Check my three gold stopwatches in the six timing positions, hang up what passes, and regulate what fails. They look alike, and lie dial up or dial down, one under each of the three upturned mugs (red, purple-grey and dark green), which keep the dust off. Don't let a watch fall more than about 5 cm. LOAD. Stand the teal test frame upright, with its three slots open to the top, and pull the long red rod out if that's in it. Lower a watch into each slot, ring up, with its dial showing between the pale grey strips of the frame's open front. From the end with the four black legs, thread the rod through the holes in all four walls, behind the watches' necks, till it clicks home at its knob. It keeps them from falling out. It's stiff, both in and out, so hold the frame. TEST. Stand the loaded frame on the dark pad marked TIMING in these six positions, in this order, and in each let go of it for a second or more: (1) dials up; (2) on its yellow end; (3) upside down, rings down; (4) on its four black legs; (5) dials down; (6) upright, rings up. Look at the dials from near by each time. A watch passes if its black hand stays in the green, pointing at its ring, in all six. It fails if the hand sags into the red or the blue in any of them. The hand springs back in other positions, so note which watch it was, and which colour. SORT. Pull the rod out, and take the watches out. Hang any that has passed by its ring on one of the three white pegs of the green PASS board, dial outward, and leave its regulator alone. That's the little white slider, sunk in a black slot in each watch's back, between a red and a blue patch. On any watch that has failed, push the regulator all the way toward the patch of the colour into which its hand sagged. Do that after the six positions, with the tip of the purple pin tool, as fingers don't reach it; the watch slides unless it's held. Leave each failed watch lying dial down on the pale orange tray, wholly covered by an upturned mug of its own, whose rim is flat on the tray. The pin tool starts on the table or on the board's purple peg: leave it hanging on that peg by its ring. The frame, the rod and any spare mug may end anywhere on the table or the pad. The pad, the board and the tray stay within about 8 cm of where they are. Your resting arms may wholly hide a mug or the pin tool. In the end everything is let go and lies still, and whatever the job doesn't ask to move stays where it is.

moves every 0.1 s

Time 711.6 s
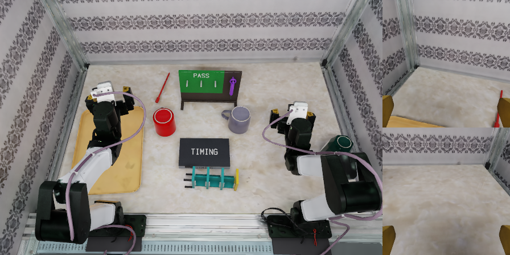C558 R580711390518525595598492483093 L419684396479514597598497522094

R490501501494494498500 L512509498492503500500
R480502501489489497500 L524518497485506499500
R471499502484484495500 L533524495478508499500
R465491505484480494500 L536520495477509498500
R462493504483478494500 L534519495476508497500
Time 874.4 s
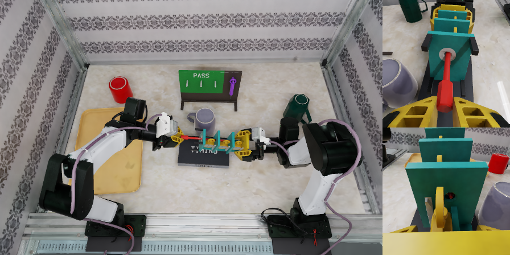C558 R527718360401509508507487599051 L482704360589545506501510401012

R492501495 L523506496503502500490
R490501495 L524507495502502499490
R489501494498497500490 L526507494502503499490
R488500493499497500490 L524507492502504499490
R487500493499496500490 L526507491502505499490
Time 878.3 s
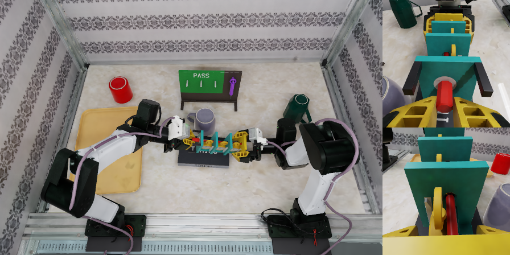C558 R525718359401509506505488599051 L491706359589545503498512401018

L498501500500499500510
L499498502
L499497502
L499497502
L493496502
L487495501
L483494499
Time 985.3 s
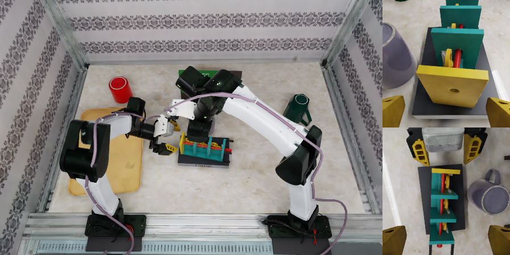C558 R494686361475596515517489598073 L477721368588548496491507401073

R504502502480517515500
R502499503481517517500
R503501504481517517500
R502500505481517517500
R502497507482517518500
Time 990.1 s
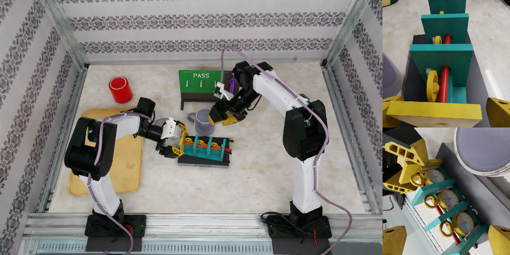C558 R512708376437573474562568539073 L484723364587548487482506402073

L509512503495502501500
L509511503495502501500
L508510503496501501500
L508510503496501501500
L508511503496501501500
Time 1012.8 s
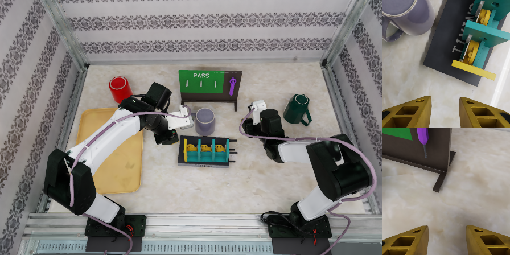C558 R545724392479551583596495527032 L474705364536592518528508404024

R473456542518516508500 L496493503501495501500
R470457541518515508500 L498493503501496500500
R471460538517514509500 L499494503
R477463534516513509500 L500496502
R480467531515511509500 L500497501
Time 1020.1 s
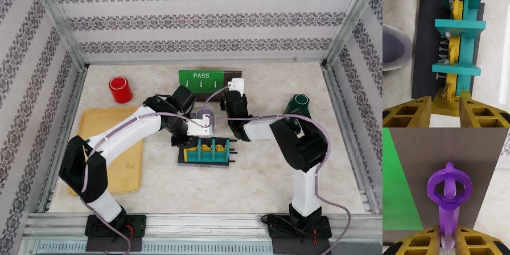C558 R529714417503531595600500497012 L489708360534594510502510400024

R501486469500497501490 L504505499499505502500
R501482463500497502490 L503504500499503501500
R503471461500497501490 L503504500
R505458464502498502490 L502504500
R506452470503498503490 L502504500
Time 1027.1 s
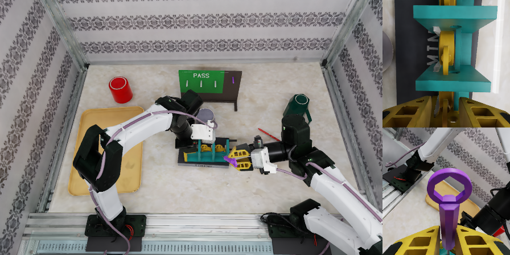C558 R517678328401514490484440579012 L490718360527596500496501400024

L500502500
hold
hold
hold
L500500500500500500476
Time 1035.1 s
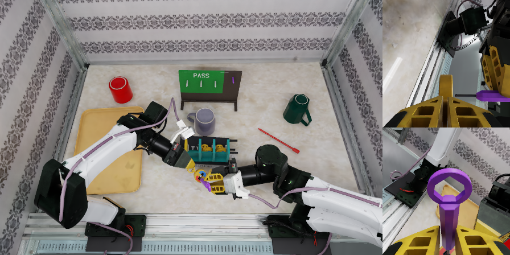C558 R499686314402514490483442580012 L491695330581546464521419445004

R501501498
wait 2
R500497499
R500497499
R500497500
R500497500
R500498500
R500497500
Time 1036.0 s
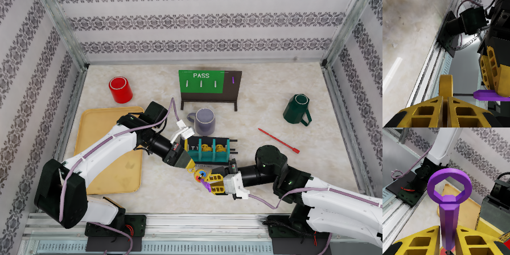C558 R499686314402515490483442580012 L491695330581546464521419445004

R500498500
hold
hold
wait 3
R499502501
R498504502500500498490
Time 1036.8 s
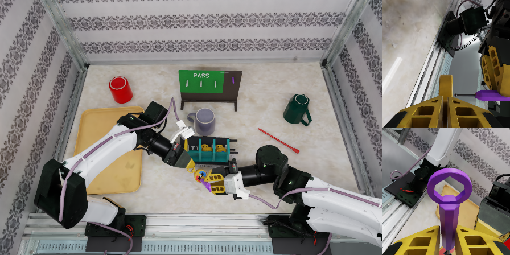C558 R499686314401514490484442580012 L491695330581546464521419445004

R497506503
R496508503500500497490
R496508503500500497490
R497505503
R499502504
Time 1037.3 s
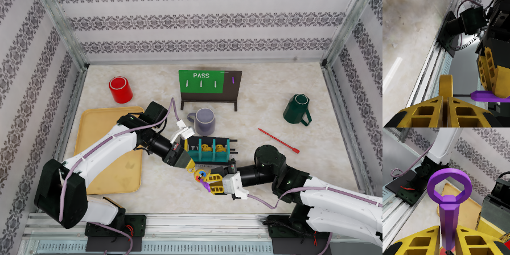C558 R499687314402515490483442579012 L491695330581546464521419445004

R501501506500502499490
R502500507
R503500507500503500490
R504499508500503500490
R505498507500503501490
R504499506
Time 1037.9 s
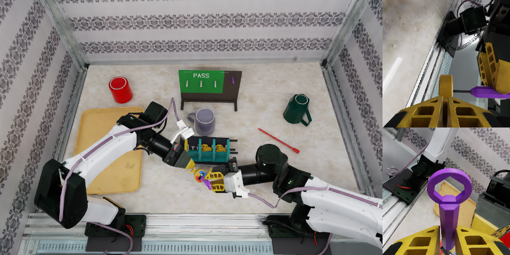C558 R500687315401514492485441579012 L491695330581546464521419445004

R503500504
R501501503
R501501503
R501501503
R501501503
R501500503
R501500502
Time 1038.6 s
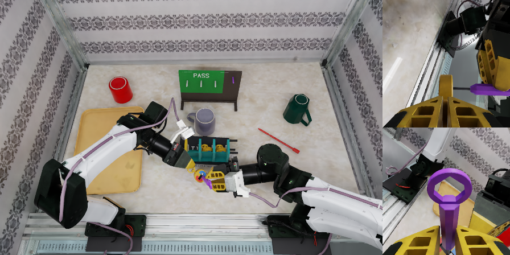C558 R500687316401514492486441579012 L491695330581546464521419445004

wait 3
R499501500
R498501499500500499490
R497501498
R496501496499498499490
R496501497
R497501498
R497500498
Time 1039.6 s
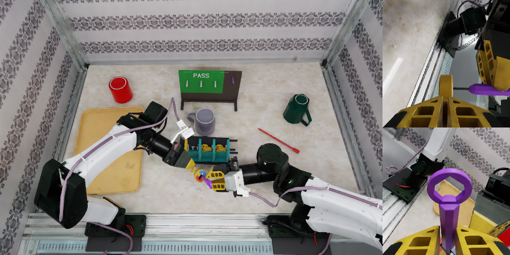C558 R500687316401514492485441580012 L491695330581546464521419445004

R497499498
R498498497
R499496496500499500490
R500494495500499501490
R501492494
R504485490499499504490
R506480486499498506490
R508478484498498507490
R509480484497498507490
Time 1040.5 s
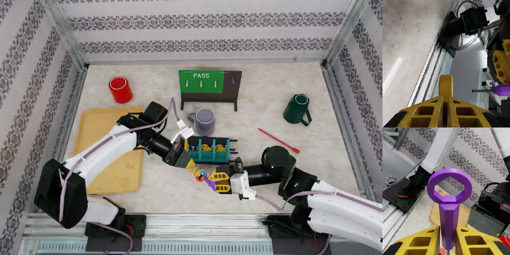C558 R502680312401507490488439578012 L491695330581546464521419445004

R507489488496499504490
R504498493496499501490
R501505497496500498490
R500507498497500498490
R500507498497500498490
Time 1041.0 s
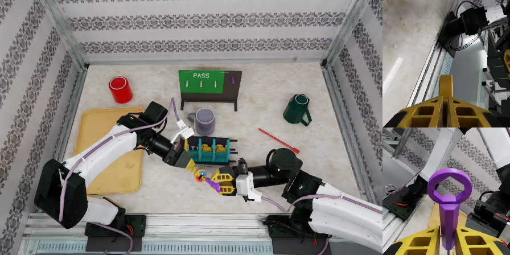C558 R503677311401503490490439579012 L491695330581546464521419445004

R500507498497500498490
R500505498
R500503499
R500502500
R501502500
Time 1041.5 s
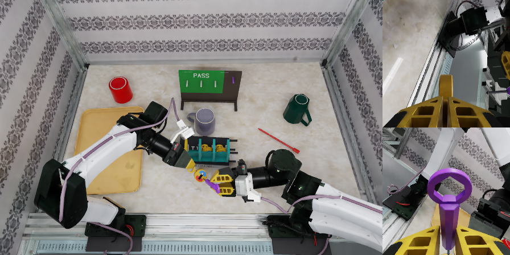C558 R503678310401504489489441580012 L491695330581546464521419445004

R501502500
R501502500
hold
hold
hold
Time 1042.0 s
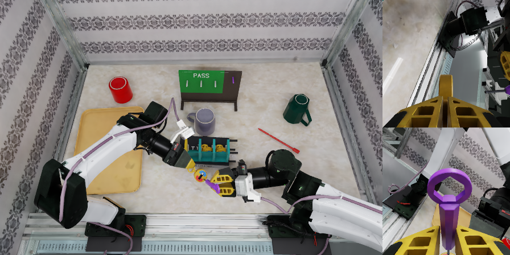C558 R503678310401504489489441580012 L491695330581546464521419445004

hold
hold
L489503510499494501497
L478505520497488501497
L474507523496487501497
L471508522496486501497
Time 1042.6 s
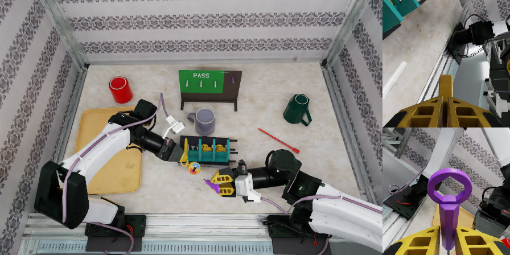C558 R503678310401504489489441580012 L486696336584546473528419449004

L471508521496487501497
L473508519495487500497
L473507520495487500497
L472509521494486500497
L474508520494488500497
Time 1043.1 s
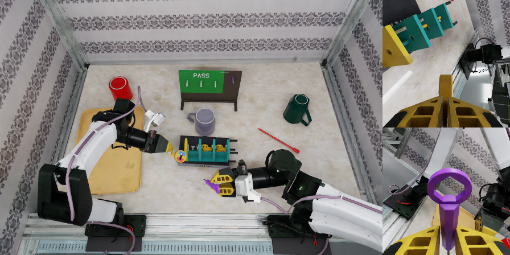C558 R503678310401504489489441580012 L474698346588547490539418459004

L474510521493487500497
L473512523492486500497
L474511522493487500497
L473512524493486500497
L472514526493485500497
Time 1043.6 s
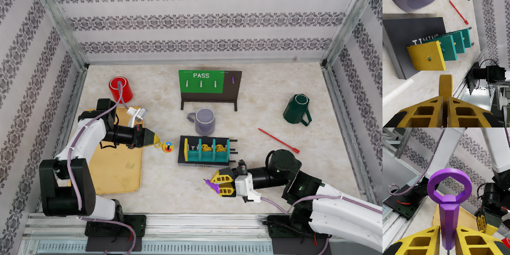C558 R503678310401504489489441580012 L461702356588547506547416474004

L473513526494486500497
L472515529494485500497
L470516531494484501497
L471516531495484501497
L470517533495484502497
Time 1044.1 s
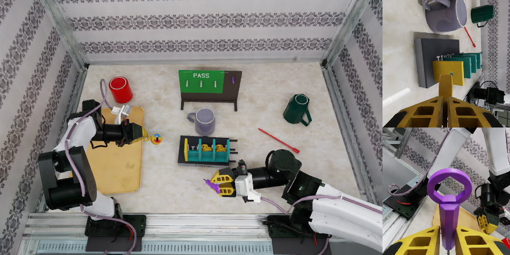C558 R503678310401504489489441580012 L450705365586547521550414489004

L468519535495483502497
L468521534494483503497
L466522535495482503497
L465523536495482504497
L465523535495483504497
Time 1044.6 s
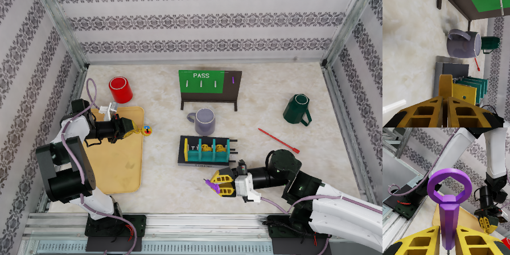C558 R503678310401504489489441580012 L440710374580549534551414503004

L464524535494482504497
L462524537495481504497
L463521537496481504497
L461521539496481504497
L460521539496481504497
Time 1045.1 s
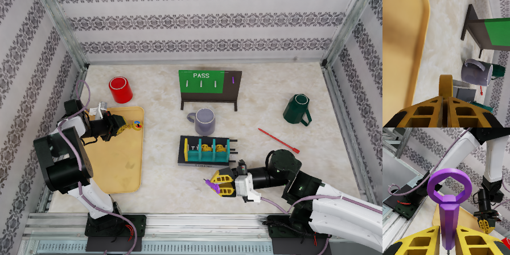C558 R503678310401504489489441580012 L428719384571553546549416522004

L460519539497481504497
L468512533499485505497
L473512530500488505497
L477514527499491505497
L477517526499492504497
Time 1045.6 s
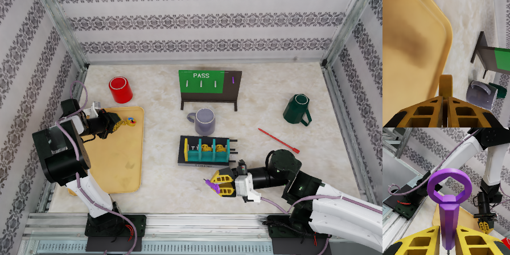C558 R503678310401504489489441580012 L421724390564556553546417532004

L478516523499493504497
L482514519500494504497
L485513517500496505497
L487513516500497505497
L488514515500498504497
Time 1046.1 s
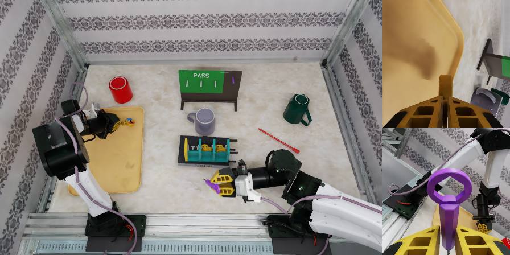C558 R503678310401504489489441580012 L419728392562558553546418535004

L488512514501498504497
L489512514501498504497
L489511514501499505497
L489510514502499505497
L489508513502499505497
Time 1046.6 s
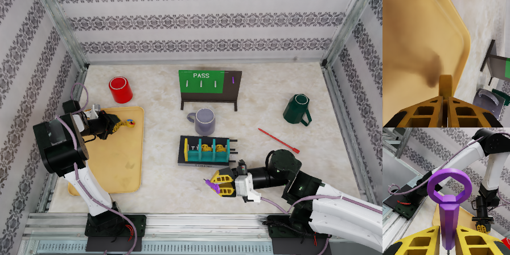C558 R503678310401504489489441580012 L418731393563558551545419537004

L490507512502499505497
L490506512502499505497
L490506512502499505497
L490506512502499505497
L491505510502499504497
L494503507502499503497
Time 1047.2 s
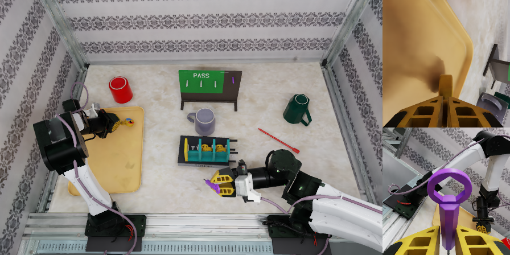C558 R503678310401504489489441580012 L417732395561559552547420536004

L496502504
L498502502
L499502500
L499502499
L499502499
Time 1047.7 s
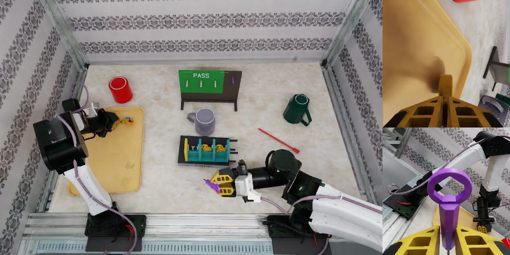C558 R503678310401504489489441580012 L416732396560559554548420535004

L499502499
L500502499
L500502498
L500502498
L500502498
L500502498
L500502498499500500527
L500502498499500500527
L501501498499500500518
L503498499
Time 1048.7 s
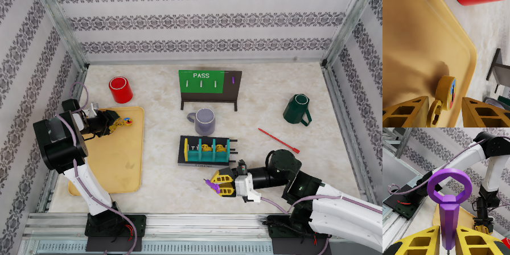C558 R503678310401504489489441580012 L415733396559561554549421536029

L503497499
L503497499
L501494497501500499500
L498492494502499500500
L496490492
L494487490503498500500
L494483490504498501500
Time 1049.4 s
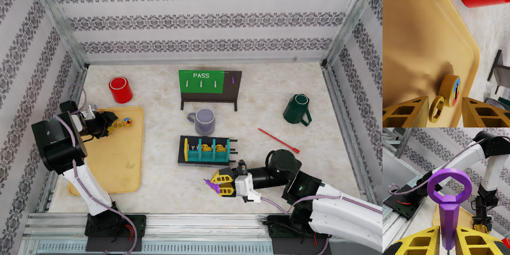C558 R503678310401504489489441580012 L413733395557561555548421538029

L494481490505498501500
L498466492507497501500
L501453494508495500500
L516451492510502503500
L529456489510509505500
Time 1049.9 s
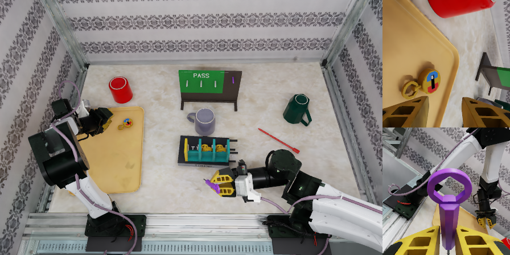C558 R503678310401504489489441580012 L412720393553557563551420530029

L540473484508516506500
L548486481506520508500
L548491479507523510494
L547491479508523511494
L544489480509523512500
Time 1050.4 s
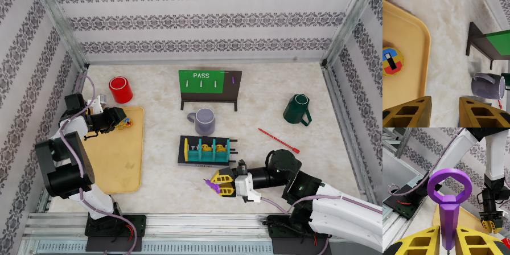C558 R503678310401504489489441580012 L427715389561558554563423511024

L543489480509523513500
L543490479509523514500
L542490479509523514500
L540489480510523514500
L539488482510522514500
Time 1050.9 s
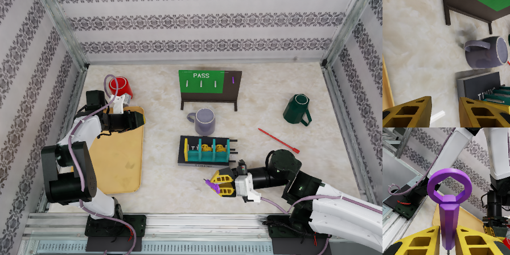C558 R503678310401504489489441580012 L446713382567564538573435479024

L538487484511522514500
L538484486512522514500
L537482488513522513500
L537483488513522513500
L536484488513522513500
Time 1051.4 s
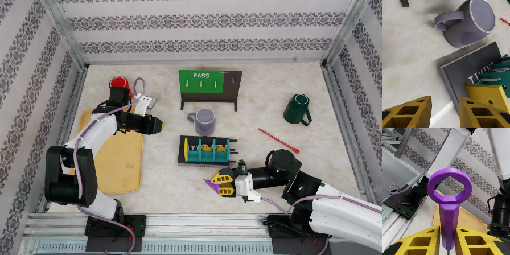C558 R503678310401504489489441580012 L461712376567570525572449453024

L536486488513522513500
L536487488512522513500
L536490488512521513500
L536494488511521513500
L535499489509521514500
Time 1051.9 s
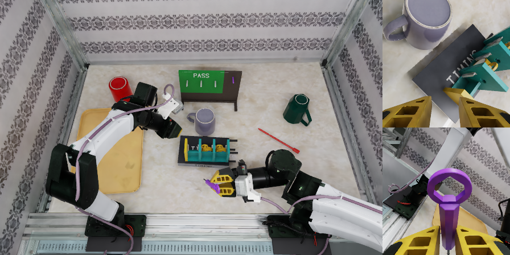C558 R503678310401504489489441580012 L479708370562577515557469424024

L535501489509521514500
L535500490509520514500
L535500489510521514500
L535500489510521514500
L534500489510521514500
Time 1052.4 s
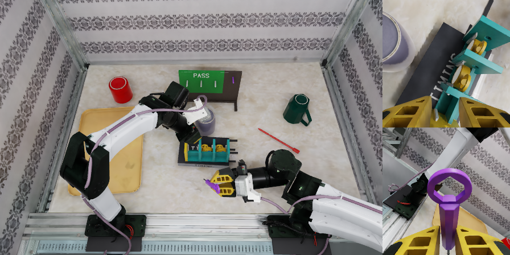C558 R503678310401504489489441580012 L494709365553584508538484409024

L534500488510521514500
L531500489509519514500
L526501490508517513500
L520501492507514511500
L509501495505509508500
